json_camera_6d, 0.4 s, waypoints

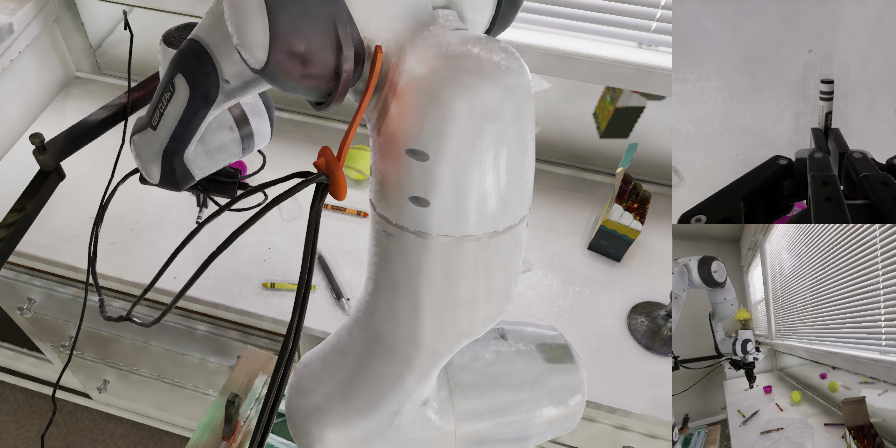R -226 -42 1023, -13 55 82, -99 -15 -5, 8. Camera 846, 0 -61 -79
{"arm": {"position": [-0.226, -0.042, 1.023], "rotation": [-0.095, 0.820, -0.565, -0.987, -0.152, -0.055], "gripper": 0.008}}

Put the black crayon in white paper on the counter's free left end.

{"arm": {"position": [-0.281, -0.057, 1.049], "rotation": [-0.306, 0.787, -0.536, -0.839, -0.489, -0.240], "gripper": 0.000}}
